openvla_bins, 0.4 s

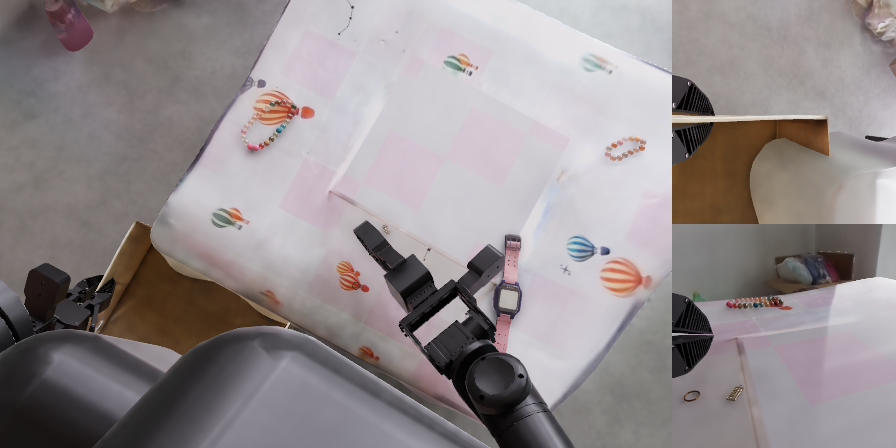R 43 11 946, -55 -65 52, 25 46 85, 0. L -395 106 1038, 26 -36 90, 89 46 -7, 3. Camera 981, 0 -17 -99

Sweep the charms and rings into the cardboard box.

163 110 147 127 133 147 0 128 128 128 128 128 128 0
